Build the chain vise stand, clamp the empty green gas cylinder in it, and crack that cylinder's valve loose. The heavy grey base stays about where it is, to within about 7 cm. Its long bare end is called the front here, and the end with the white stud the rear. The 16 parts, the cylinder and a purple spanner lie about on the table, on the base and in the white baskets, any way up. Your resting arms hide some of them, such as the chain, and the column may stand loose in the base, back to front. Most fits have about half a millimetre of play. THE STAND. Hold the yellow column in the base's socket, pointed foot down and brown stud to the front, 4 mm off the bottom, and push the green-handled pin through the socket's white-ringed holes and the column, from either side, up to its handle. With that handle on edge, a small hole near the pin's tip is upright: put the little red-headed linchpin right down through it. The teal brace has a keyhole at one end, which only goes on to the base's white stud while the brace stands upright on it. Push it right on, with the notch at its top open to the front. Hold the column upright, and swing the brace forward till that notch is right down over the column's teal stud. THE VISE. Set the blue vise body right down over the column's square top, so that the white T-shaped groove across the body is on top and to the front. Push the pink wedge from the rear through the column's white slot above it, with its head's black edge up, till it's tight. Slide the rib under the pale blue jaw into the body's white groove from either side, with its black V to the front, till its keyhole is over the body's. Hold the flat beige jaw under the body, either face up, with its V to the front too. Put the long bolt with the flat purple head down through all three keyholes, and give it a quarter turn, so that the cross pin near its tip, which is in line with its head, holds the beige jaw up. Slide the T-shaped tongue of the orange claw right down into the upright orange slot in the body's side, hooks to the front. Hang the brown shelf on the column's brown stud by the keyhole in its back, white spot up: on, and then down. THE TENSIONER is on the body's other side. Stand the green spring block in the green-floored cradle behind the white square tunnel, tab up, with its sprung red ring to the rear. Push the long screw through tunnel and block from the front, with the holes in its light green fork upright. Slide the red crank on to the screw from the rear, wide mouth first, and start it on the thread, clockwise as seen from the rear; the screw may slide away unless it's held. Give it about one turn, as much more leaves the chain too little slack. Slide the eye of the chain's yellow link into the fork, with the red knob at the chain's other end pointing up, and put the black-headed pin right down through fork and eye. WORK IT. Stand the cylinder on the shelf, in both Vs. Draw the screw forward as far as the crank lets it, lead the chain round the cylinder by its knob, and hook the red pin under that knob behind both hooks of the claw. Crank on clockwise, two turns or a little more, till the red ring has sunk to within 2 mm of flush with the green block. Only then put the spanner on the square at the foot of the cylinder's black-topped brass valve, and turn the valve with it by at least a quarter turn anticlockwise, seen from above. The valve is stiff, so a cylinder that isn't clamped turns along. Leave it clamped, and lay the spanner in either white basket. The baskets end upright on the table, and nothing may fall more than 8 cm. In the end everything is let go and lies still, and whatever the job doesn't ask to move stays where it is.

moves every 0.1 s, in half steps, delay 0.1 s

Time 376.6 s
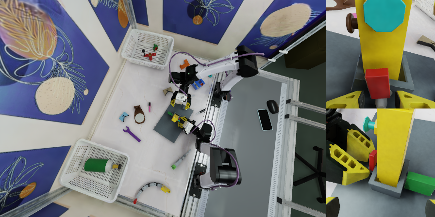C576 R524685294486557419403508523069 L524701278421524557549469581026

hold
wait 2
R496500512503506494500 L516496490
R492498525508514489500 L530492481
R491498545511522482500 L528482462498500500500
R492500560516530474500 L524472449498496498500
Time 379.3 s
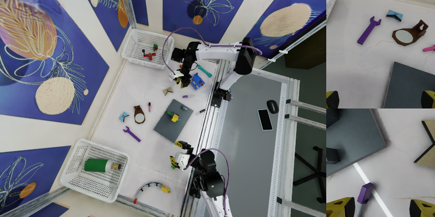C576 R524686333481584449448536578044 L510668231418545534528480594070

R531512548511526471500 L474454433484500489500
R526512537508520475500 L486462451489504492500
R529512535508520475500 L489460454489506492500
R535512536508522473500 L490462452485508491500
R539512545511526471500 L479448440487504492500
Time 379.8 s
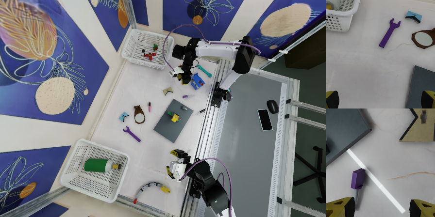C576 R527687340484587454462538584044 L504661219418552526522486597070

R533510536508520475500 L488456460491506494500
R533512534508520475500 L492458464491510494500
R537512534508522473500 L490456464489512492500
R544512542509526471500 L478446448487506494500
R537510534508520475500 L485454467490510496500
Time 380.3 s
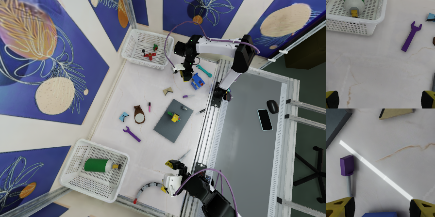C576 R532688347488590459478538590044 L499653206420557516514492599070

R541510535508522473500 L490460474491514494500
R546510538509524469500 L489458468491512492500
R548510540509526467500 L484450463491510494500
R559510548510530463500 L484446463492510497500
R567512549511532459500 L489452470494514497500
